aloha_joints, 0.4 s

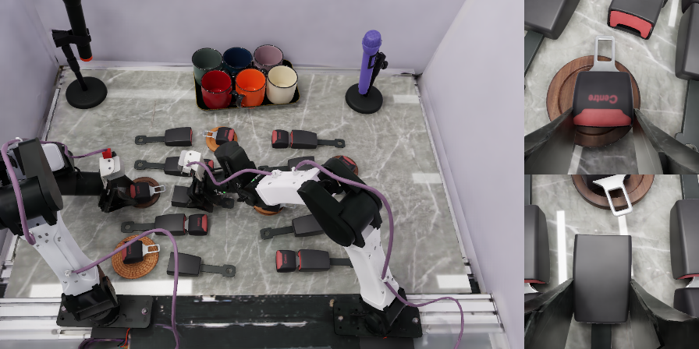R joints 49 126 72 18 -34 -20, 291 147 31, 5 88 -48, 100 -6 -1, 49. L joints 24 110 55 -54 63 107, 292 294 35, 24 -87 -43, -96 -28 4, 51. Camera -165 12 963, 49 -4 -87, 2 -100 6
[0.416, 1.922, 0.968, -0.940, 1.097, 1.871, 0.57, 0.847, 2.193, 1.256, 0.315, -0.585, -0.342, 0.55]

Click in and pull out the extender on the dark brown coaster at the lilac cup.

[0.362, 1.771, 1.075, -1.156, 1.126, 1.731, 0.09, 0.814, 2.014, 1.330, 0.011, -0.656, -0.327, 0.05]
